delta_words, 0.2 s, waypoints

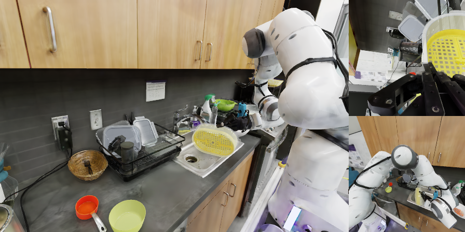R 260 330 849, -98 17 -6, 15 97 21, 4. Camera 547, 2 32 95, 100 -6 0

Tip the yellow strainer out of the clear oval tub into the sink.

R left 45 down 37 away 55 tipnear 7 cw 6 tipleft 3 close 4
